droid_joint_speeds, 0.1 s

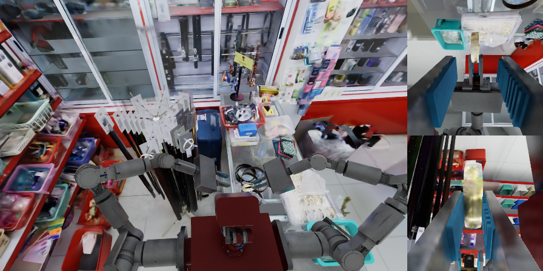R joints 46 49 -35 -111 -20 -44 -59, 271 -163 466, -3 74 -67, -100 -6 -3, 14. L joints -57 70 37 -111 -3 -30 59, 271 -19 532, 1 -76 -65, 100 1 1, 35. Camera -103 75 1311, 64 -1 -77, -4 -100 -3

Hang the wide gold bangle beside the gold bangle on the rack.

[0.16, 0.34, 0.14, 0.03, 0.12, 0.28, 0.29, 1.00, 0.20, 0.07, -0.17, 0.11, 0.35, 0.07, -0.35, 0.51]
